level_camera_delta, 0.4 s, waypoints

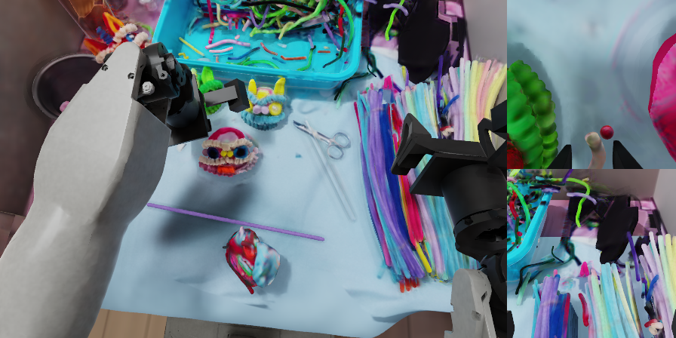R 232 357 175, 10 36 93, 99 1 -11, 89. L -122 495 250, 5 98 19, 22 17 -96, 24. Camera 510, -4 95 32, 100 4 0

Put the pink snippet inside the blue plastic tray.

R500498502 L499501499500500500494
